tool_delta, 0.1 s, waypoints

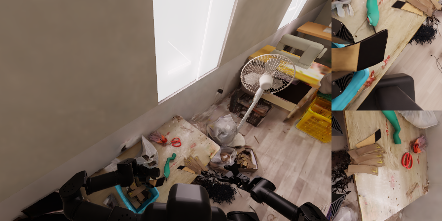R 394 1176 448, -43 67 60, 81 0 59, 88. L -91 1148 356, 37 93 -6, -15 0 -99, 46. Camera 1410, 0 75 66, 100 0 0

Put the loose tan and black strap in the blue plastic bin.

R500500500500500500500 L481511490501500499454
